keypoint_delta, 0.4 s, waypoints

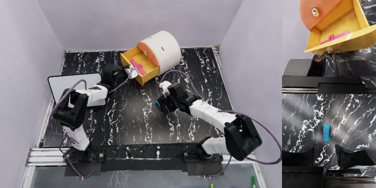R 140 885 445, -35 80 49, 80 -1 60, 61. L -75 815 644, 63 28 72, 47 61 -64, 23. Camera 955, -1 86 51, 100 1 0

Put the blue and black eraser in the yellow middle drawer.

R505504491491494500498496506 L500500500489486514511514485
